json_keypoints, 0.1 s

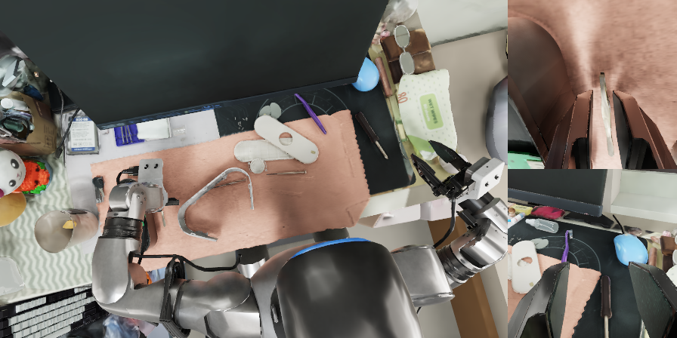R 168 -270 190, 89 39 -25, 39 -92 -3, 41. L 204 300 15, 3 17 -98, -15 -97 -18, 14. Camera 162 64 743, 8 -2 -100, -22 -98 0
{"right": {"points": [61.4, -317.1, 219.8, 155.9, -242.4, 190.9, 179.9, -298.5, 188.8]}, "left": {"points": [199.7, 278.8, 133.1, 201.2, 283.3, 12.0, 206.3, 316.0, 17.9]}}

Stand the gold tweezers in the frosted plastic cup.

{"right": {"points": [61.4, -317.1, 219.9, 156.0, -242.7, 191.0, 179.7, -298.2, 189.0]}, "left": {"points": [199.7, 278.0, 130.1, 201.1, 281.6, 9.0, 206.3, 314.7, 14.8]}}
